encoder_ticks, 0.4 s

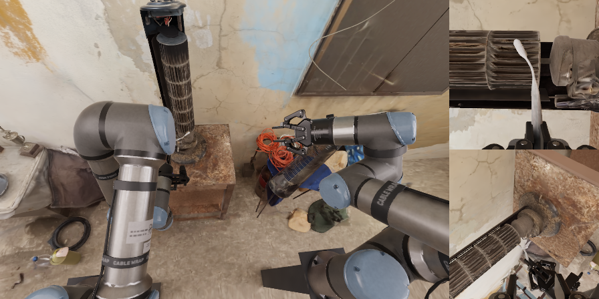R joints -70 -77 -144 -2 121 101, 408 -211 801, 42 69 -59, -76 -9 -65, 40. L joints -98 -155 -133 105 94 89, 516 169 621, 100 -7 -5, -5 0 -100, 9. Camera 40 34 1303, 53 -12 -84, -10 -99 7
1249,1174,405,2026,3419,3196,40,928,283,540,3240,3121,3063,9

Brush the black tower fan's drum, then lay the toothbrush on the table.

1249,1174,405,2026,3419,3196,40,983,605,413,3045,3067,3066,0
